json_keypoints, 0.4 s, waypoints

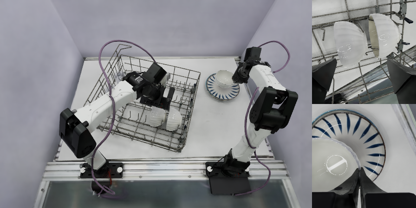R 464 -422 126, 51 -25 -82, -51 -86 -6, 3. L 260 25 195, 28 -38 -88, -41 -88 24, 88. Camera -111 43 856, 50 0 -87, -1 -100 0
{"right": {"points": [402.1, -392.1, 224.4, 469.4, -412.4, 126.5, 457.9, -431.7, 125.2]}, "left": {"points": [226.6, 70.3, 300.9, 237.8, -22.2, 208.1, 282.3, 72.2, 181.7]}}

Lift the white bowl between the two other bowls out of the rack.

{"right": {"points": [406.6, -400.1, 215.1, 473.5, -425.1, 118.2, 463.0, -442.1, 117.4]}, "left": {"points": [228.3, 67.9, 276.5, 245.0, -13.1, 174.1, 278.9, 88.4, 156.7]}}
